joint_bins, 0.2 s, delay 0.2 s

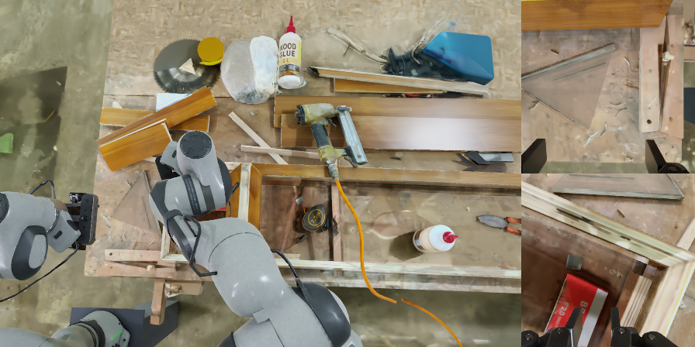R joints 39 12 -7 -126 16 138 -92, 459 15 150, -5 16 -99, 93 38 1, 29. L joints -15 -36 19 -165 2 132 88, 327 283 202, 1 -18 -98, -100 0 -1, 88. Camera 244 -185 1323, 21 1 -98, 3 -100 0

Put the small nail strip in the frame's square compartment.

123 136 125 143 124 119 119 87 128 128 128 128 128 128 128 254
